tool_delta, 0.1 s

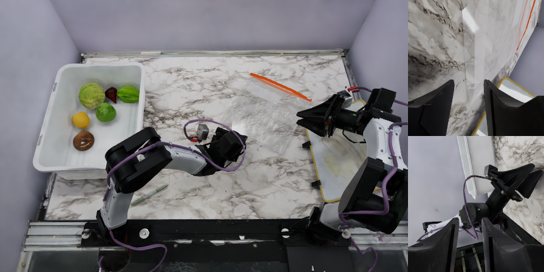R 274 733 478, -81 26 53, 20 97 -17, 30. L 110 919 500, 31 58 76, 30 -81 50, 38. Camera 970, -1 87 50, 100 2 0

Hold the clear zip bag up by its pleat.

R499496499501500499499 L492509514496501490499
